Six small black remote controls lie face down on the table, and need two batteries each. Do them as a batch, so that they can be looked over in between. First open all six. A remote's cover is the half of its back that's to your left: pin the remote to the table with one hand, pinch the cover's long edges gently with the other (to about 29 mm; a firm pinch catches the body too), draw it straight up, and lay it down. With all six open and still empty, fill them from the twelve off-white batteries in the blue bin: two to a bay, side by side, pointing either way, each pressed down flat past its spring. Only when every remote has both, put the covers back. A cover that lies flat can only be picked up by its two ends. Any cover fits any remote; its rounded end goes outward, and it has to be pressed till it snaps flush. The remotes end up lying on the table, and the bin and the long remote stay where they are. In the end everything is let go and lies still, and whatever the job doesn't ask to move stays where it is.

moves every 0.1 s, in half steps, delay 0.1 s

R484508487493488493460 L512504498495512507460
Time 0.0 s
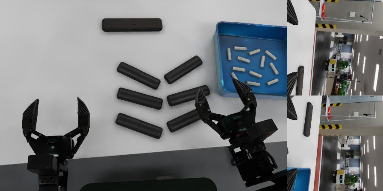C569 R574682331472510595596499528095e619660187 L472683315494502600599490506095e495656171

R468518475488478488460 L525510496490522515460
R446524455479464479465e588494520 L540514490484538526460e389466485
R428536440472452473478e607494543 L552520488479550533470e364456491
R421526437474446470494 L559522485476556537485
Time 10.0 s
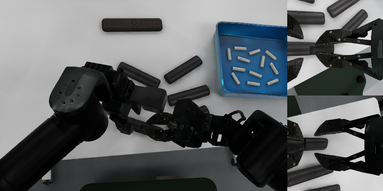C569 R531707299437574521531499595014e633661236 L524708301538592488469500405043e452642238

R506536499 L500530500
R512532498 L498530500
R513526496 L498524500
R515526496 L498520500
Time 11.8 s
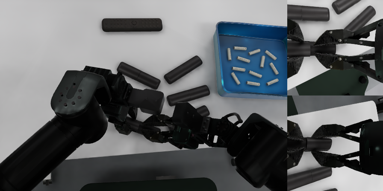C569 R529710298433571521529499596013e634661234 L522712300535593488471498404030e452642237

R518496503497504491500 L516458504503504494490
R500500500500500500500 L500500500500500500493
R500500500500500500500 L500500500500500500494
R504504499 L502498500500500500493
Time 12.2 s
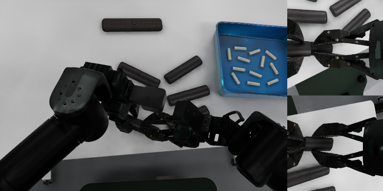C569 R529708299433571521529499596014e634661235 L522708300536593488471499404030e452642238

R504500501 L504494503
L502494502
L502494502
R498508502499502496500 L499502504503502496490
R496516501497504491500 L497508504505504495504
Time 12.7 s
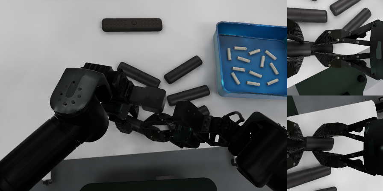C569 R530708299434572521530499595014e634661234 L522708300536593488470499405030e452642238

R500526498499502494500 L498516502
R505536495 L500516500500500498490
R513538492 L504514499
R520540491 L506510499500502498504
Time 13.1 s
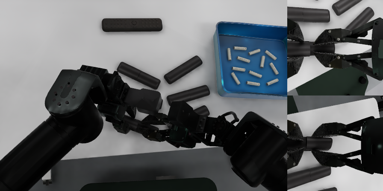C569 R528710299435573522530498595014e632662235 L521712301537592489470500405030e452642237

R520534491495502495500 L508502499492502501500
R519530493495502493500 L508494501483502505490
R519526495497502493500 L509484505477502506490
R519526495497502493500 L509480505475502506504
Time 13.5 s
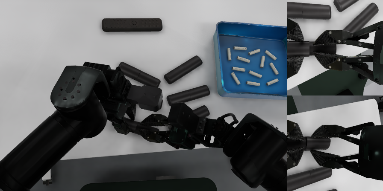C569 R528711299434572522530499595014e632662234 L521713300534592481470491405030e454643240

R521528495497502493500 L511476506481502503500
R523530495495504493500 L511472508488502500500e504474541
R523532494495504493500 L513474506494502497490e496476528
R523532494495504491500 L511478506
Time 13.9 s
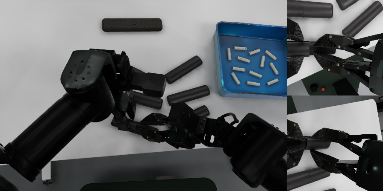C569 R528711299434572522530499595014e633662234 L521711300531590469470478407028e458641247

R515522494497502493500
R515522494497502493500
R500500500500500500500 L500500500
hold
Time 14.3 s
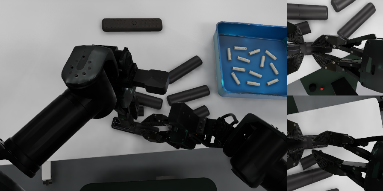C569 R528712299435573522531499595014e632662234 L522709301532590469469479407020e458640249

hold
hold
R508484513499498496500
R514464526497498493500
R531468572498494488537
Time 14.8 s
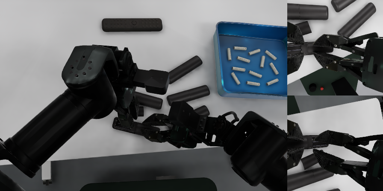C569 R531710300437575520530500595014e632660239 L522709301531590469469478407020e458640249

R544484606497490483537
R548498607499492482530
R534498580500494486513
R513498536499496494500
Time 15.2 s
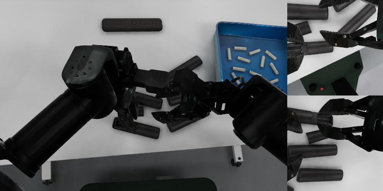C569 R538709317444582513524500597050e632654254 L522709301531590469469478407020e458640249

R504496515
hold
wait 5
R500510502
R500524502
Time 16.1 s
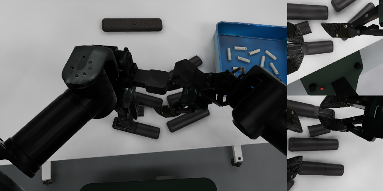C569 R538709319445582513523500597051e632652257 L522709301531590469469478407020e458640249

R502534500
R500534498
R498526498
R498520498
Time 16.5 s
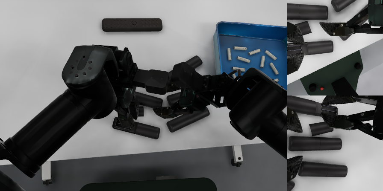C569 R539715319445582513523500597051e632653256 L522709301531590469469478407020e458640249

R500514498502500500476
R500510500502500500476
R502508500500500500481
R502504500500502500492
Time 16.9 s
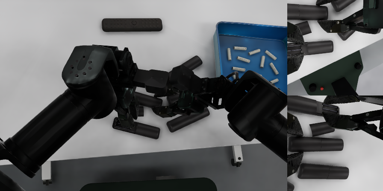C569 R538716319444582513523500597035e632654255 L522709301531590469469478407020e458640249

R497482504498494498493
R489460508498486498493
R463464533502480500490
R442488548502480500490
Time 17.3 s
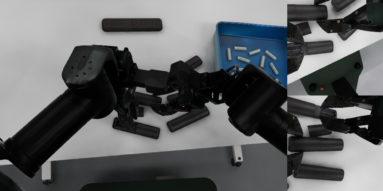C569 R536712320444582509516501599035e630651259 L522709301531590469469478407020e458640249

R452522533502480500490
R475540520502482500490
R499536506498492498490
R498514502
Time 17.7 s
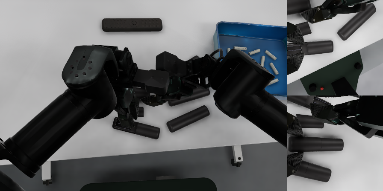C569 R529716325442582502503500600035e624647266 L522709301531590469469478407020e458640249

R500504500500500498517
R500504498500500498517e503494507
R500504498500500500514e503494507
R501500504502500500506
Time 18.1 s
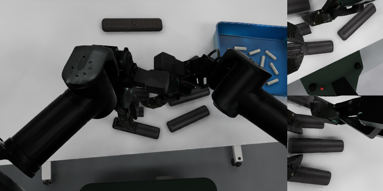C569 R528717325443582501502500600047e623647267 L522709301531590469469478407020e458640249

hold
hold
hold
hold
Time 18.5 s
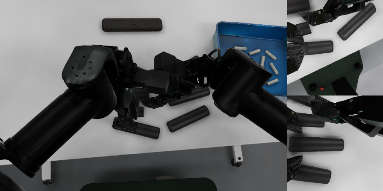C569 R529717326443582502502499600050e624647267 L522709301531590469469478407020e458640249

R500498500
R500494500
R500480500
R500468500
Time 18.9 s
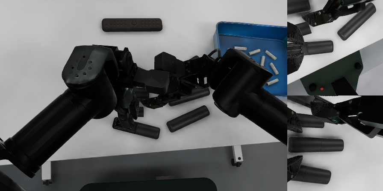C569 R529716325443582502502500600050e624646268 L522709301531590469469478407020e458640249

R498456502
R498452502
R500470502
R500488502
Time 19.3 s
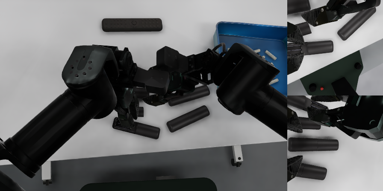C569 R529709326443582502502499600050e625645269 L522709301531590469469478407020e458640249

hold
hold
hold
R486498498499500506463 L492494523506492499500
R472498500500502514463 L483486546512484498500
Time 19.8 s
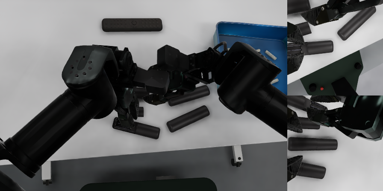C569 R528707326442581502502499600044e625645269 L522709302532590471471480406020e458640249

R478502499498502510470 L485488534509488497524
R492506497497500504488 L493496509502496498524
R494500497 L498502500500498500518
R496500497 L498502500500498500507
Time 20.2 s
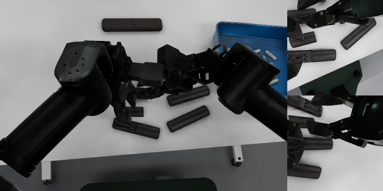C569 R526708326438579502503500600014e625646268 L520707306534591476476484404042e457639248

R496498497
R496498497
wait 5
L481500517506494501500
L462500535510486500500
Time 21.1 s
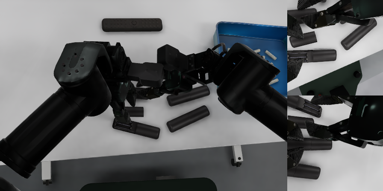C569 R525708326438578502503500600014e625646268 L520708307535591477477485404043e456639248

L456502564516478499500
L461504583518474499500
R486500500501502506500 L481502572514478498500
R470498499502502512500 L499500559512482498500
